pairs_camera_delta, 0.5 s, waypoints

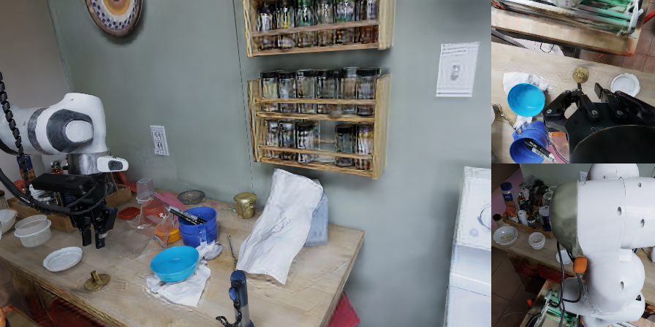R -365 189 811, 0 99 14, -93 -5 37, 38. Camera 521, -9 -93 -34

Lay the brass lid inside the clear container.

position x=+5 y=+13 z=+3 rotation rx=+2.0 ry=-4.4 rz=-3.0 grip=+1
